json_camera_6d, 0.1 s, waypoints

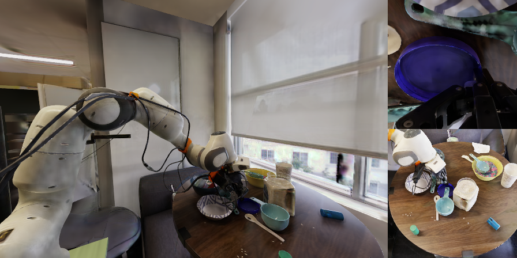R 227 331 655, 35 91 20, -37 -6 93, 4. Camera 403, -2 -100 -8
{"arm": {"position": [0.227, 0.331, 0.655], "rotation": [-0.860, 0.401, -0.315, -0.369, -0.062, 0.927], "gripper": 0.004}}

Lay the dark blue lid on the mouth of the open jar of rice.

{"arm": {"position": [0.224, 0.326, 0.661], "rotation": [-0.864, 0.391, -0.316, -0.368, -0.064, 0.928], "gripper": 0.000}}
